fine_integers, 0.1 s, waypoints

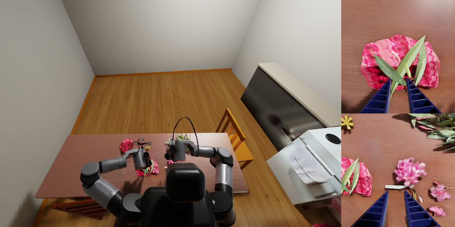R 364 5 137, 31 18 -93, 13 -98 -14, 29. L 333 212 68, 25 -2 -97, 10 -99 4, 28. Camera -91 50 1168, 67 -4 -74, -4 -100 2
36361,470,13737,-29357,-1520,-4832,2868,33270,21174,6756,30829,1619,3860,2810

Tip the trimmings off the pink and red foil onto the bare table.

35826,3083,12081,-29362,-1558,-4827,2761,32802,24095,6494,30743,1781,3836,2832
